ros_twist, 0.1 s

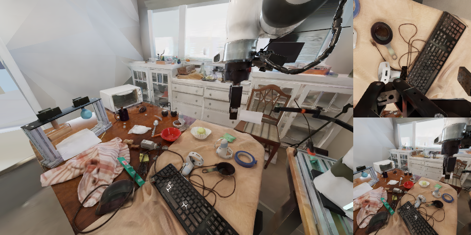R 413 128 393, -14 17 -97, -19 96 20, 73. Camera 375 545 599, 46 -73 -50, -85 -53 0

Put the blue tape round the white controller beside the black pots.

twist: {linear: {x: -0.030, y: -0.084, z: -0.095}, angular: {x: -0.09, y: 0.06, z: 0.06}}
gripper: {position: 0.070}
